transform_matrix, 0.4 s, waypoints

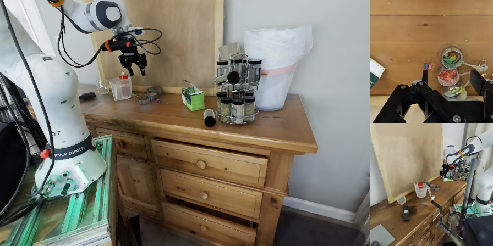R 266 353 177, 14 13 -98, -73 69 -1, 68. Camera 201 -579 352, 26 85 -46, 94 -33 -8
matrix: -0.673 -0.727 0.138 0.266 -0.716 0.686 0.129 0.353 -0.188 -0.012 -0.982 0.177; gripper: 0.068

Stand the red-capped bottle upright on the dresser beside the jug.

matrix: -0.503 -0.850 0.156 0.221 -0.808 0.526 0.264 0.534 -0.306 0.007 -0.952 0.183
